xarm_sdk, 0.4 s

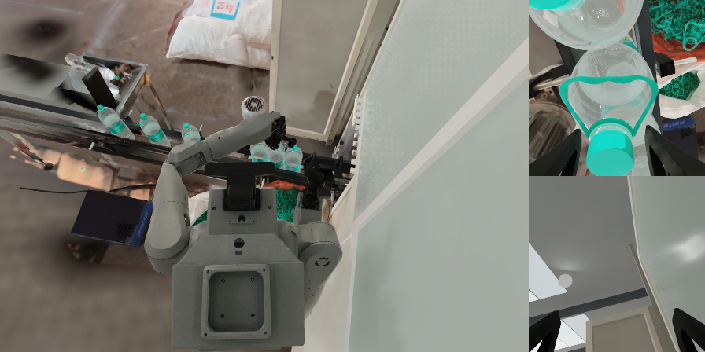R 291 -278 705, 30 -17 94, -6 -99 -16, 89. L 601 -129 328, 7 -2 -100, -87 49 -7, 50. Camera -189 -46 1488, 47 -2 -89, -2 -100 1
right.set_servo_cartesian([291.3, -278.0, 704.8, -9.5, -17.6, 179.4])
right.set_gripper_position(839)
left.set_servo_cartesian([600.8, -129.1, 328.5, -176.0, 1.1, -119.6])
left.set_gripper_position(474)

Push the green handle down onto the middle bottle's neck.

right.set_servo_cartesian([292.7, -277.3, 703.1, -9.3, -17.8, 179.4])
left.set_servo_cartesian([593.5, -145.7, 319.3, -176.4, 0.9, -119.3])
left.set_gripper_position(699)
